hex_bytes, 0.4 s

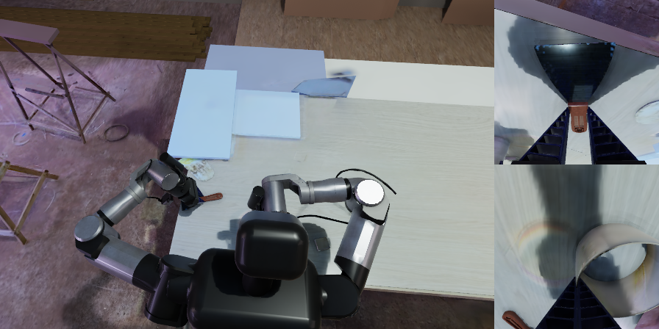R 35 1036 360, -10 99 0, -1 0 -100, 3. L -184 1072 502, 33 94 9, -24 0 97, 26. Camera 1140, 0 85 53, 100 -1 0

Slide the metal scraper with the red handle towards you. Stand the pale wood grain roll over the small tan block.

7F37FA7EF816805813FFF80C8077FC800800800E88
